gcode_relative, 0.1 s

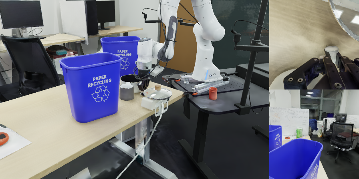R 479 85 20, 1 0 -100, 70 71 1, 15. Camera 894 1288 593, -26 -88 -40, -96 29 -1

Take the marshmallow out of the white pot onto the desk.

G91 G1 X0.3 Y-0.4 Z0.0 A0.0 B0.0 C0.0 S0.3
